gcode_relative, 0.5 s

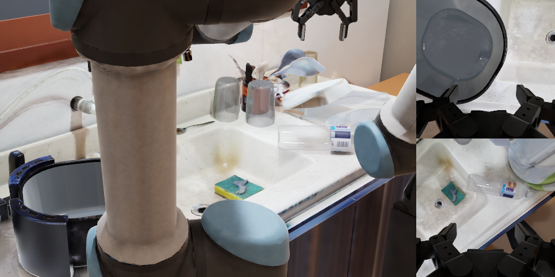R 333 -300 312, 3 0 -100, -65 -76 -2, 85. L 367 209 194, 1 1 -100, 9 -100 0, 85. Camera -449 796 636, 67 -63 -40, -69 -73 0

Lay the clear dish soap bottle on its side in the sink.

T2 G91 G1 X0.6 Y-0.7 Z-0.2 A0.0 B0.0 C0.0 S84.7
